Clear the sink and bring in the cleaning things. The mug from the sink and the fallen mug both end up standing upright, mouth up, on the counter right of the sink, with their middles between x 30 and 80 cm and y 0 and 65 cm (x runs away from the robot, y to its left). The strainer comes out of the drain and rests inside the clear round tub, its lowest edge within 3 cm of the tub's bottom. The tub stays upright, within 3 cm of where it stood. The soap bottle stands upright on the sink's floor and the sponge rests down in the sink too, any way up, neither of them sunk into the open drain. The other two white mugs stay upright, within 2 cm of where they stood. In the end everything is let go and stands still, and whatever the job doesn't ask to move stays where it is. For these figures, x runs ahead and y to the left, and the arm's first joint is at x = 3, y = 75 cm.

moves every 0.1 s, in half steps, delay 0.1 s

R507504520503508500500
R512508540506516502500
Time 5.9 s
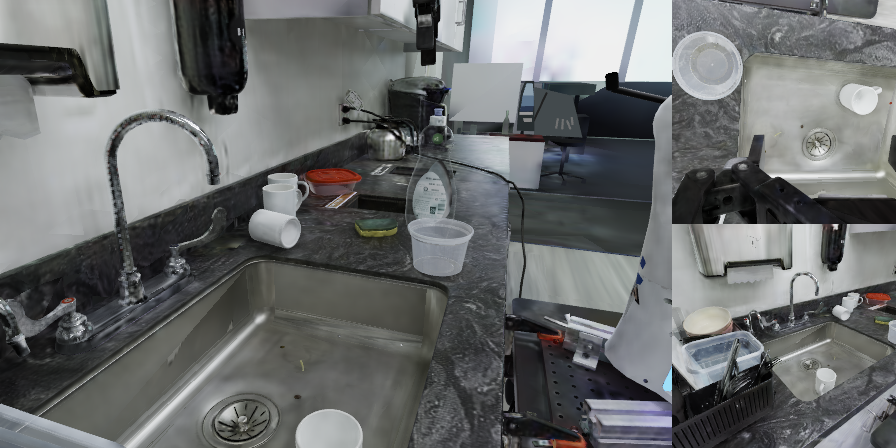C519 R529499413502598479475480405084e635438377

R526514581512534504500
R536520614519548505500
R549524640522560507492
R556526651525568507492
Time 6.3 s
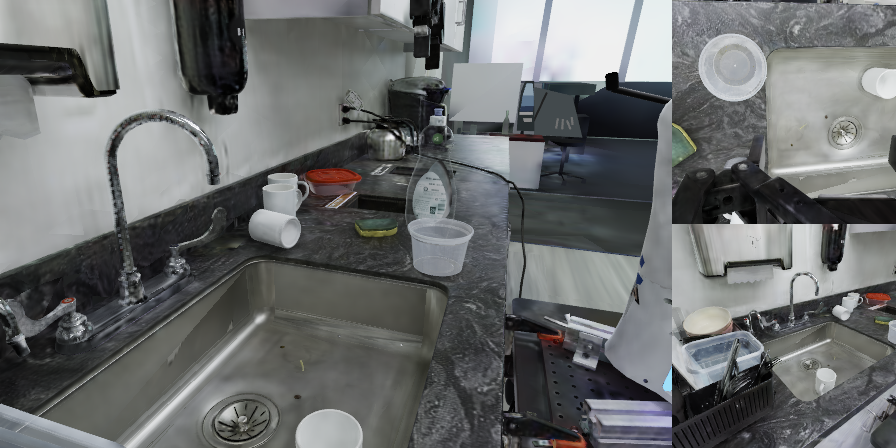C519 R531501425498599484461485409082e636438376

R559528656525570507488
R560530655526572505493
R557528652526570505487
R554526650526568505492
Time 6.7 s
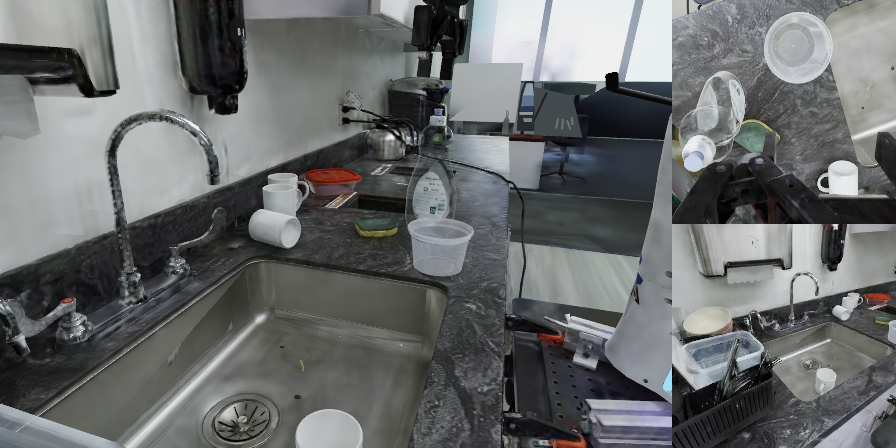C519 R540506449492600498432493427067e636439373

R546522634523560503494
R540518619519554502500
R526520588514540501500
R516524565510528500500
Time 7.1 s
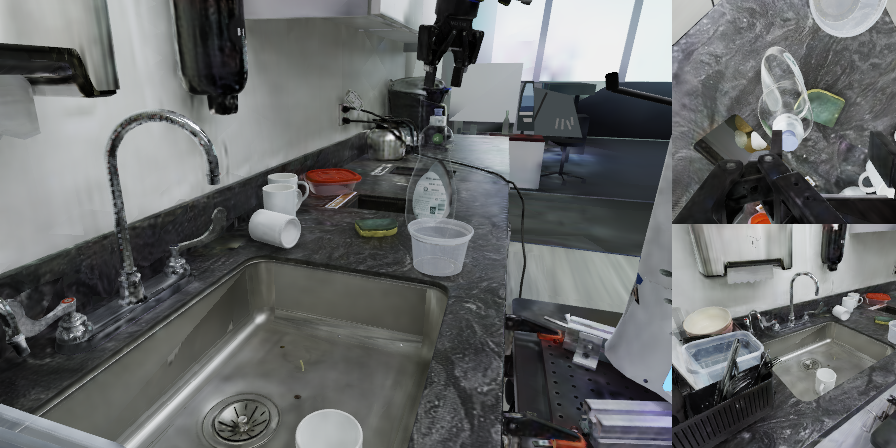C519 R547509469491599511414498450060e633438372

R508518539507516498500
R503512522504510498500
R502504514504506498500
R503500512506504499500
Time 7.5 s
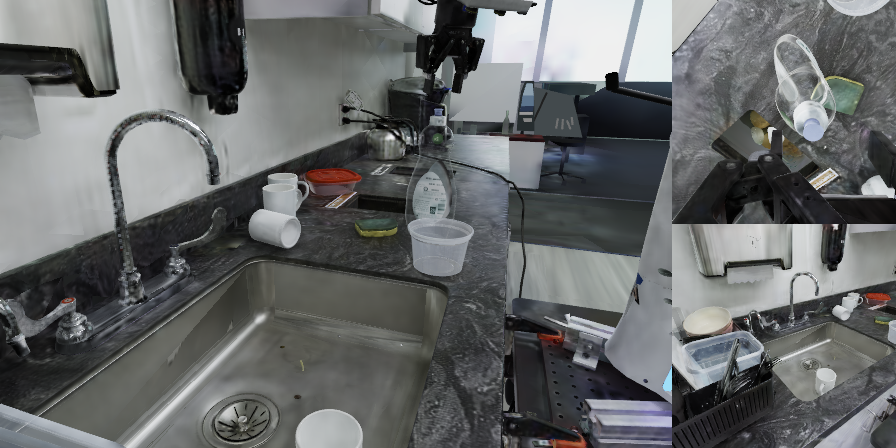C519 R548512474493599514410499457060e631437373

R504498511506504499500
R503498510
R502500507
R502500504
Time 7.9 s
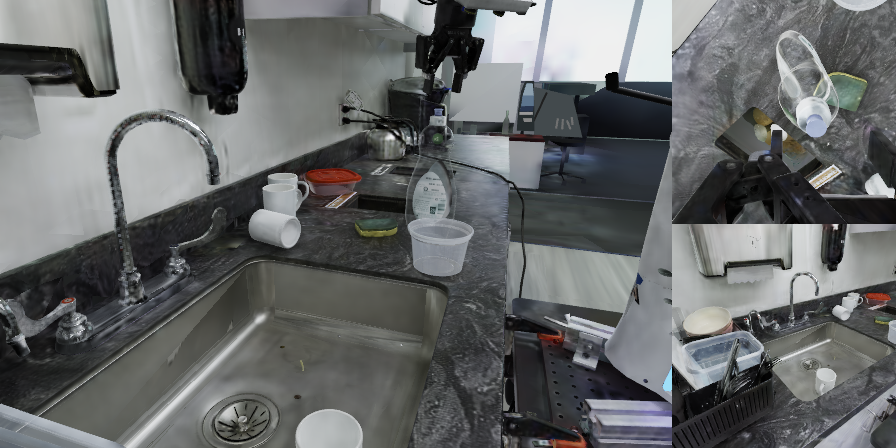C519 R548511475493599515409500458060e630437373

hold
hold
hold
hold
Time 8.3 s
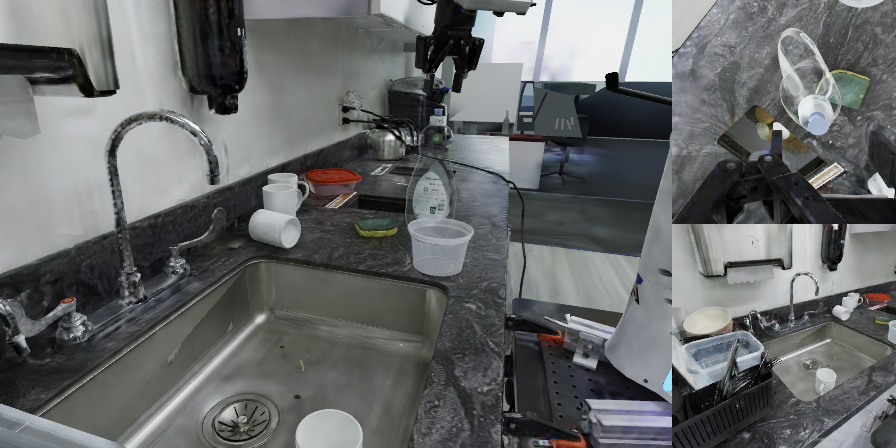C519 R549511475493598516409501458060e630437373

R501520498
R502542501
R499562504
R498574509
R497566510
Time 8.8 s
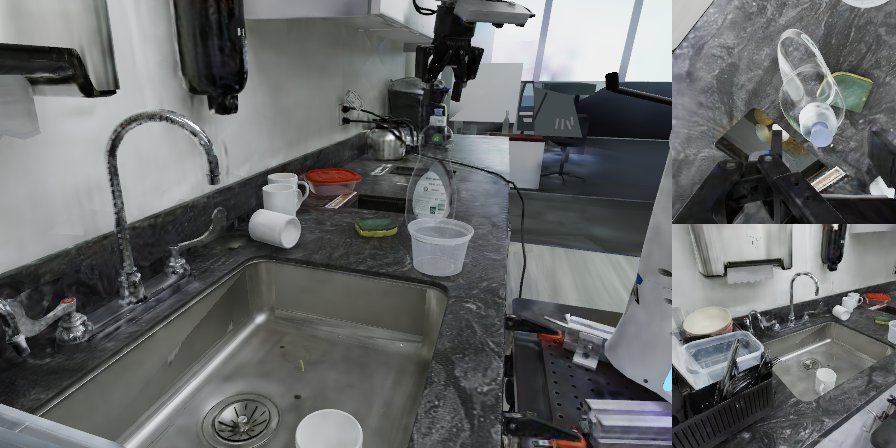C519 R549517475493598516409500458060e630437374

R497554510
R497532508
R499514504
R499504504
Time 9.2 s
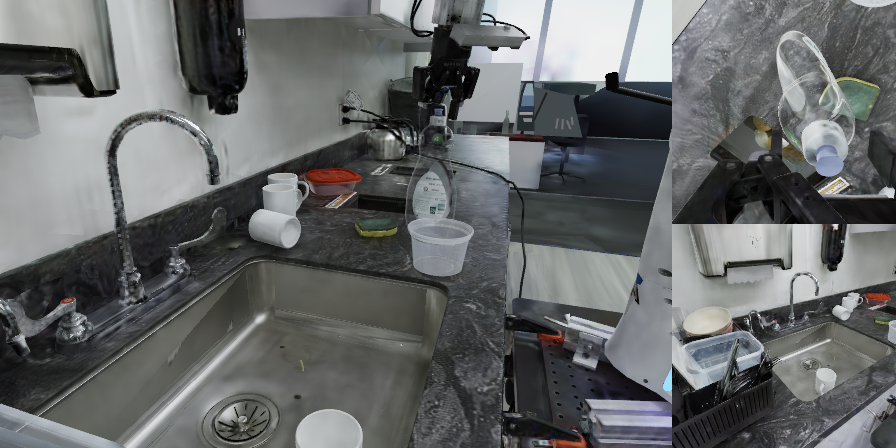C519 R548525476493598516409501458060e628437376

hold
hold
hold
R500500503499500502460
R500500503499500502460
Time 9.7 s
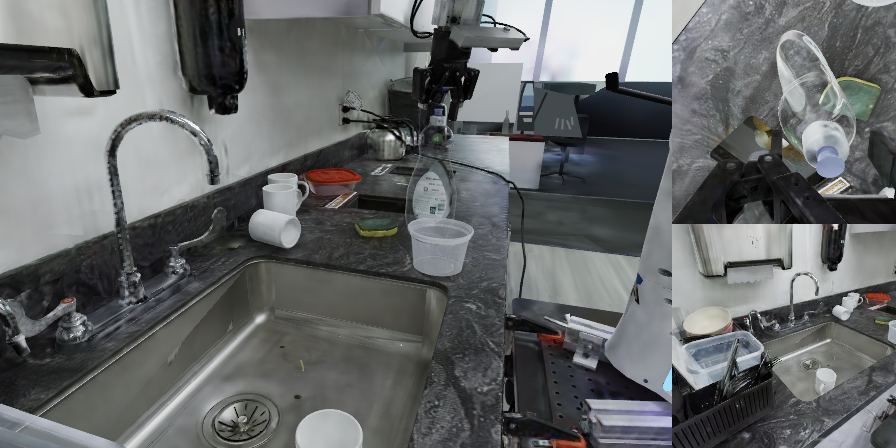C519 R548525476493598516409500458058e628437376

R499500502500500500460
R497500500498498499460
R496500499498498499463
R496500499498498499469
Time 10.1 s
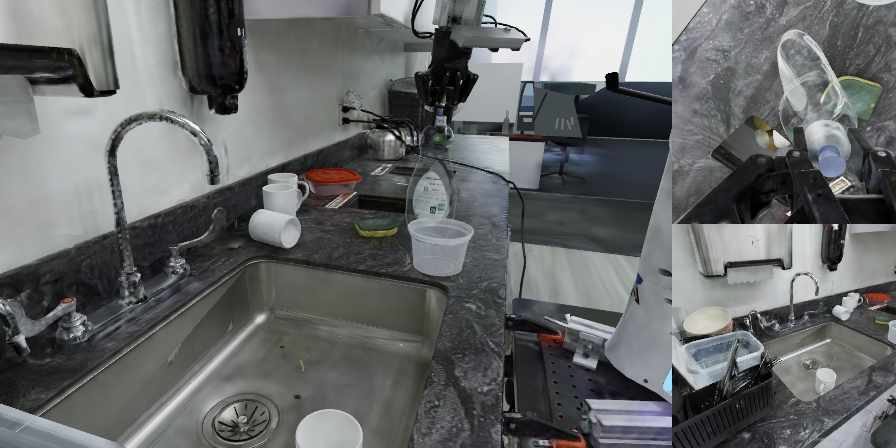C519 R549525477493598516409500459031e628437376

R496500499498498499470
R497500500498498499470
hold
hold
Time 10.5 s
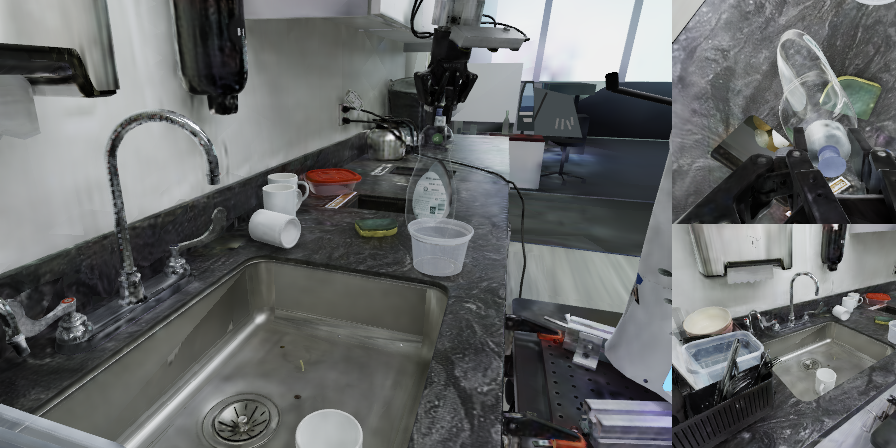C519 R548525477493598516409500459030e628437376

hold
hold
R502500497
R502500497
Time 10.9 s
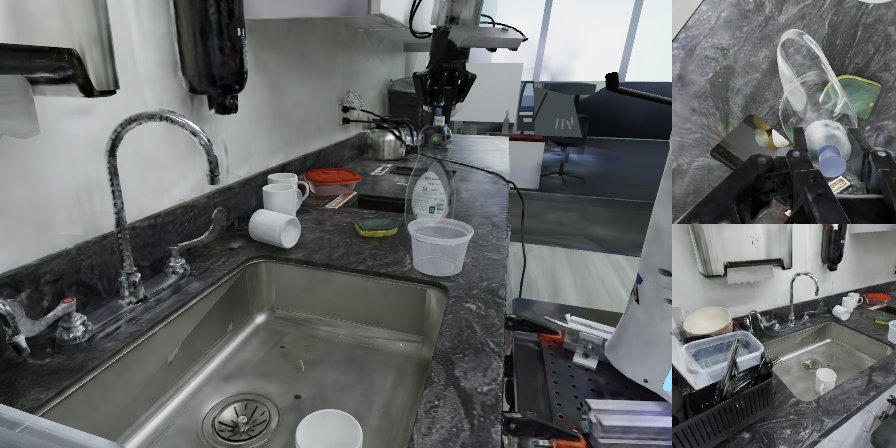C519 R548525477493598516409501458030e627437376

R504500495
R501478496
R499454494
R470430487504490505490
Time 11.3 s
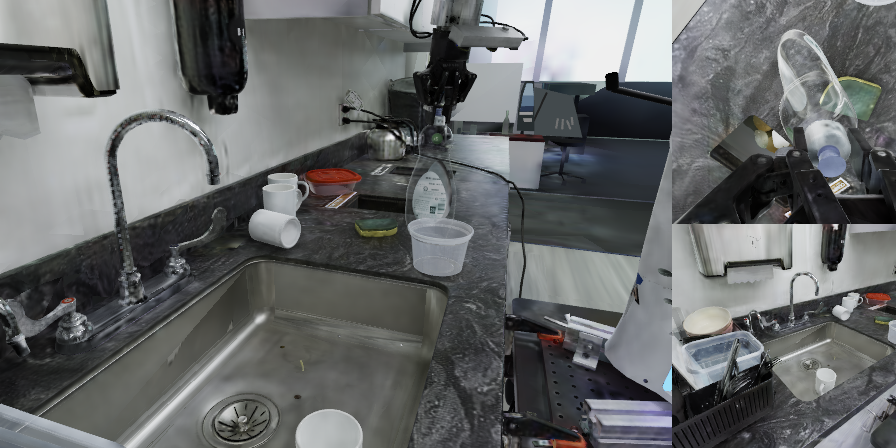C519 R548525477494599515409501458030e627437376

R442412481507482510490
R398414452509468517490
R368422429508458519490
R355442404503452520490
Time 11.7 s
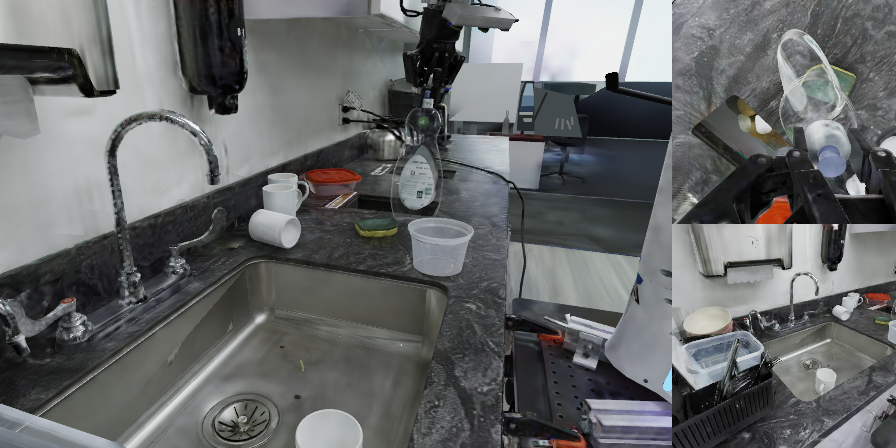C519 R538515474488598517414499448030e628437377

R350456393499450522490
R355476387493448520490
R359488385489448517490
R361506386489448511490
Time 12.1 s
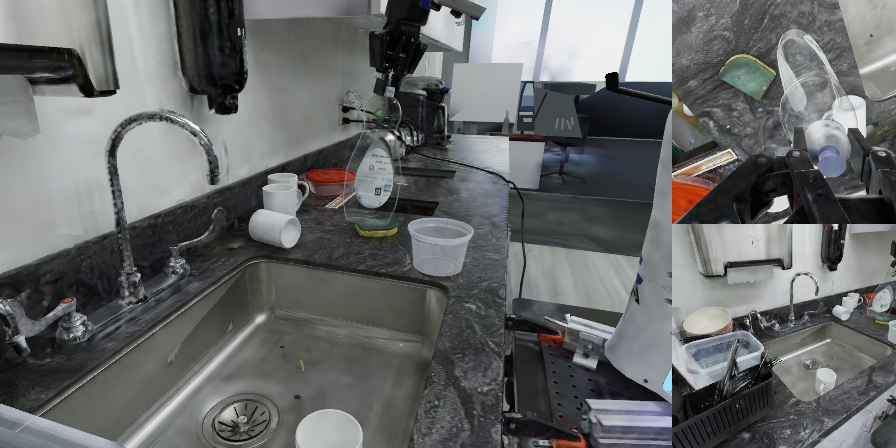C519 R517510456477597509432491427030e627436379

R361518386488448509490
R363540390492446504490
R363556395494444501490
R368582412504444498490
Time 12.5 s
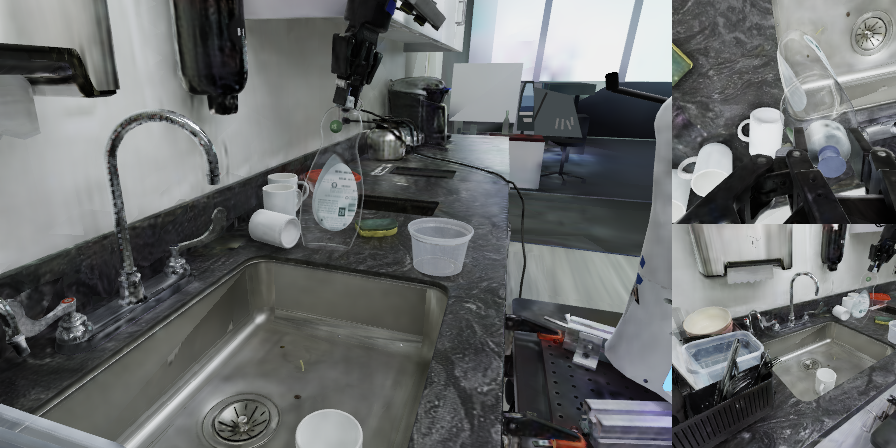C519 R498515436475597495456484412030e619436383

R369602428511444499490
R382626447520448497490
R391642462522450497490
R415642480522462497490
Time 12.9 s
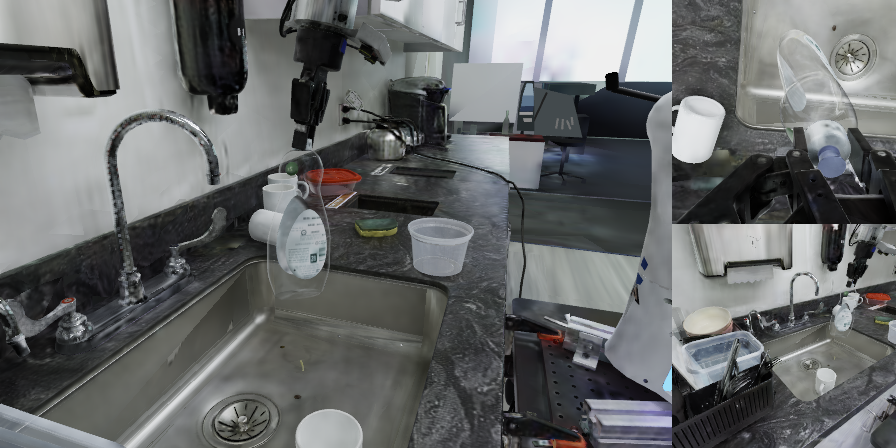C519 R482533423481598492484489402030e602437386

R432636496521470499490
R454606508516482502490
R469580511511490506490
R479550514508496506490
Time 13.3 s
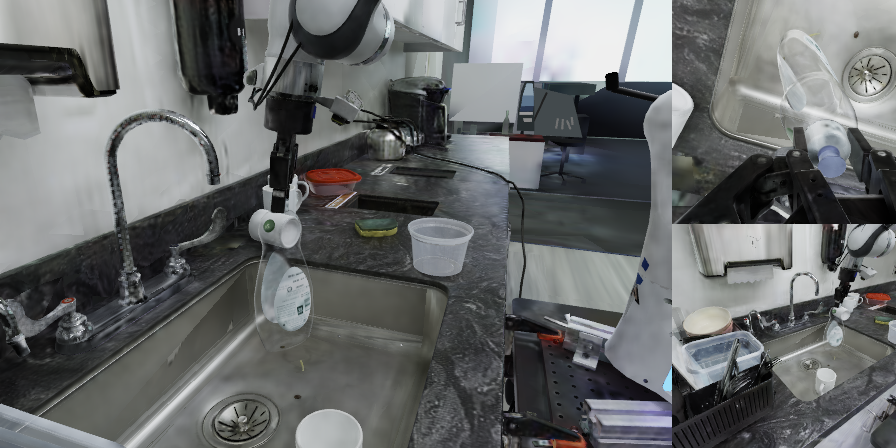C519 R474555419486599497499497400030e586441388

R486532512507498508490
R488512509504500508490
R491498506504500508490
R494498505502500507490
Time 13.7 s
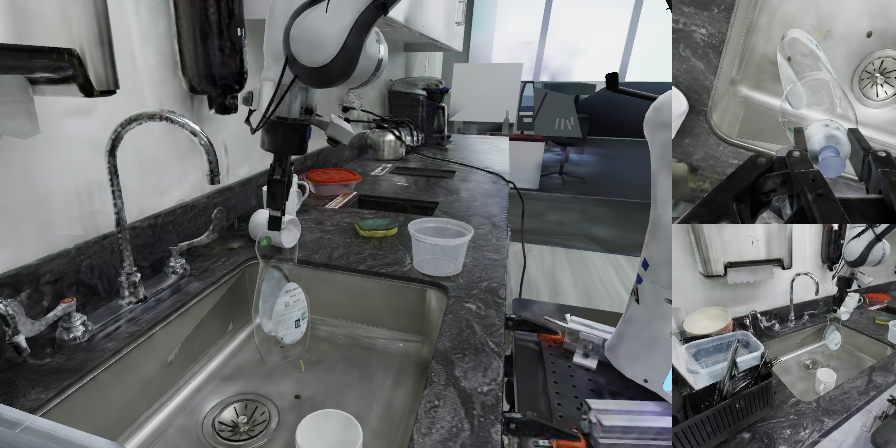C519 R472561420486599499501499400030e581442389

R495498504502500507490
R495498504502500507490
R495498504502502507490
R498498503502502507490
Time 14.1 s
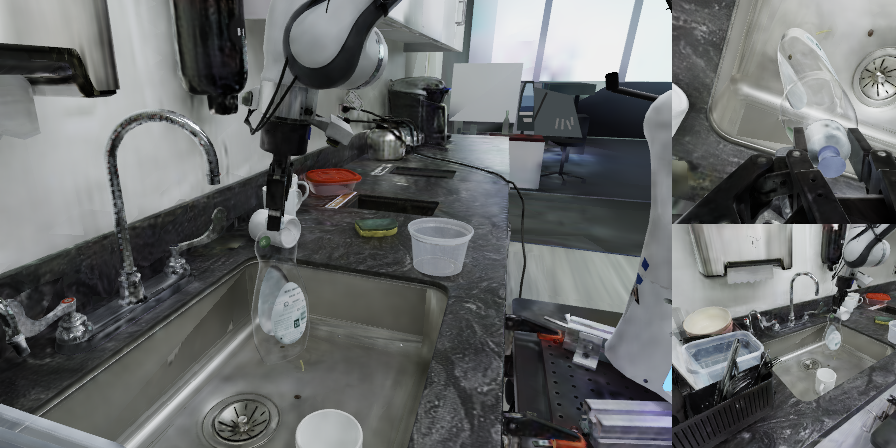C519 R472561420485599499501499400030e581443389

hold
R503498502
R507498500
R507498500
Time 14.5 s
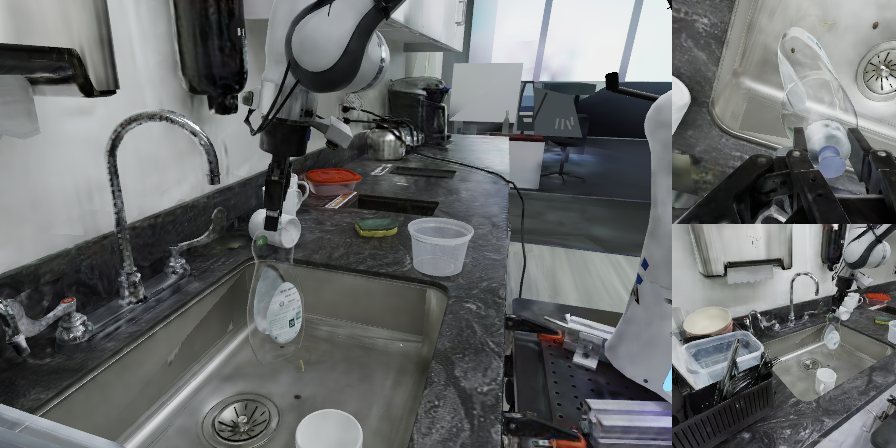C519 R471561421483598500501500400030e581443389

R506498499
R506498499
R504498498
R503498500
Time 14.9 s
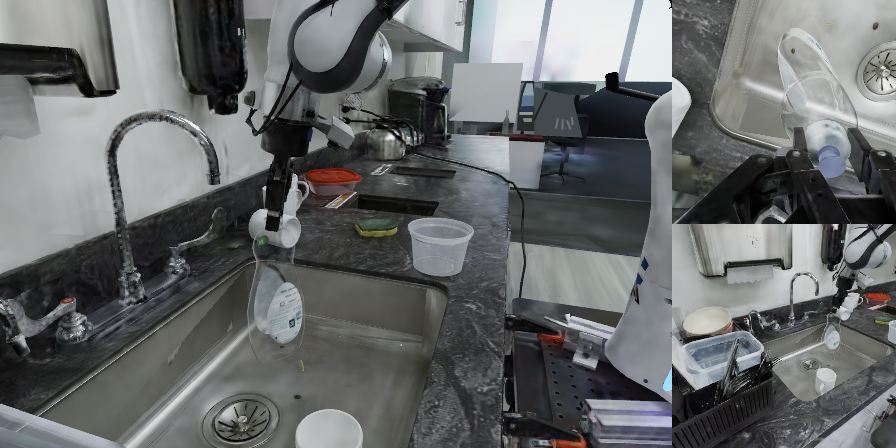C519 R471562421482598500501500400030e581442389

hold
hold
hold
R500496500501500498530
R500496500501500498530
